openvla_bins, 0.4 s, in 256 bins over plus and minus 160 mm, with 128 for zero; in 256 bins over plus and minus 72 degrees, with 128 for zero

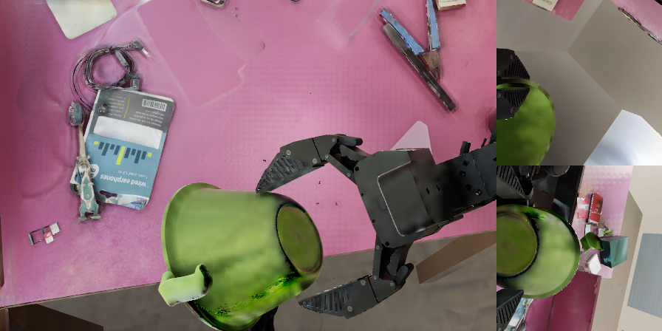R 22 81 788, -77 38 51, -35 -92 15, 106. L 14 83 879, 14 -97 -19, -70 4 -71, 11. Camera 1026, 0 -25 -97

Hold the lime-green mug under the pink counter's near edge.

132 126 125 128 128 128 255 128 128 128 128 128 128 0
